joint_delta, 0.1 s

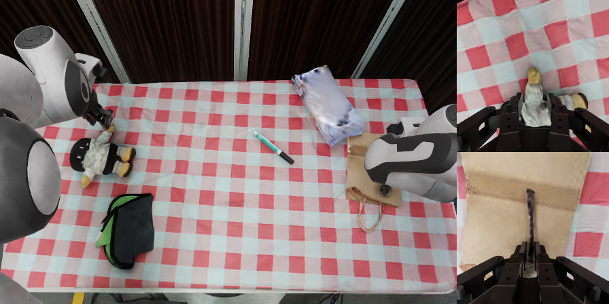R joints -28 16 6 -146 -4 162 -65, 424 -408 30, 0 1 -100, 3 -100 -1, 10. L joints -3 18 17 -129 -8 146 -9, 524 380 87, -1 0 -100, -28 -96 0, 34. Camera 109 -7 895, 39 3 -92, 5 -100 -1

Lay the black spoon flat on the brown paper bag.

R500491500494500498501490 L502491499492496501507499
